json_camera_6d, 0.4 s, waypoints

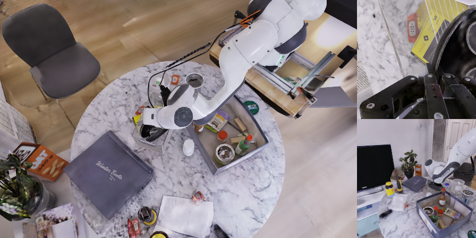R -139 -2 1085, -46 1 89, 59 76 29, 6. Camera 1073, 0 -46 -89
{"arm": {"position": [-0.139, -0.002, 1.085], "rotation": [0.669, -0.655, 0.352, 0.587, 0.756, 0.290], "gripper": 0.006}}

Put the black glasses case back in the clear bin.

{"arm": {"position": [-0.142, 0.021, 1.118], "rotation": [0.665, -0.642, 0.381, 0.578, 0.766, 0.281], "gripper": 0.000}}
